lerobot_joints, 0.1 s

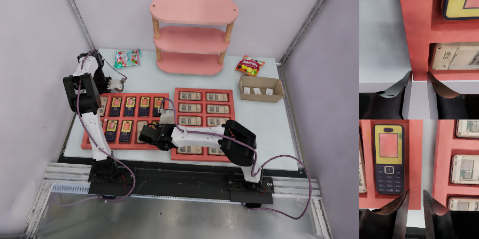R joints 75 115 84 -43 37 68, 175 84 62, 64 6 -77, 7 -100 -2, 21. L joints 15 132 109 -68 -4 102, 420 466 38, -3 5 -100, -100 -6 3, 22. Camera -199 10 946, 47 1 -88, 6 -100 2
{"right_j1.pos": 75.4, "right_j2.pos": 115.2, "right_j3.pos": 84.0, "right_j4.pos": -43.4, "right_j5.pos": 36.7, "right_j6.pos": 67.5, "right_grip.pos": 24, "left_j1.pos": 14.8, "left_j2.pos": 132.0, "left_j3.pos": 109.1, "left_j4.pos": -68.4, "left_j5.pos": -3.7, "left_j6.pos": 101.7, "left_grip.pos": 25}

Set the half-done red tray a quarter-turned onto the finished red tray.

{"right_j1.pos": 75.7, "right_j2.pos": 116.3, "right_j3.pos": 83.9, "right_j4.pos": -43.9, "right_j5.pos": 38.8, "right_j6.pos": 68.0, "right_grip.pos": 24, "left_j1.pos": 15.1, "left_j2.pos": 132.6, "left_j3.pos": 109.3, "left_j4.pos": -67.6, "left_j5.pos": -3.4, "left_j6.pos": 102.0, "left_grip.pos": 0}
